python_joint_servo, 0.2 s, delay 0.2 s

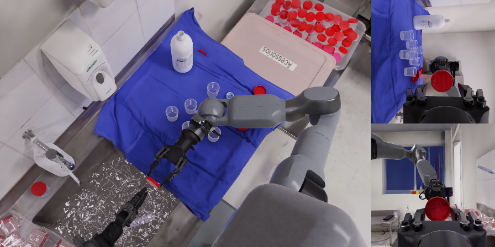R joints -51 22 -9 102 65 22 -63, 334 -64 497, 0 100 9, 100 0 0, 52. L joints -42 -37 115 -110 -144 22 43, 334 -13 502, 0 -100 -9, 0 -9 100, 66. Camera 148 26 1498, 21 -28 -94, -80 -60 0
right.servo_j([-0.890, 0.386, -0.154, 1.789, 1.143, 0.380, -1.097])
right.gripper.move(0.052)
left.servo_j([-0.740, -0.642, 1.999, -1.928, -2.516, 0.387, 0.744])
left.gripper.move(0.066)

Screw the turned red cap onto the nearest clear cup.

right.gripper.move(0.011)
left.servo_j([-0.724, -0.669, 1.984, -1.934, -2.538, 0.361, 0.727])
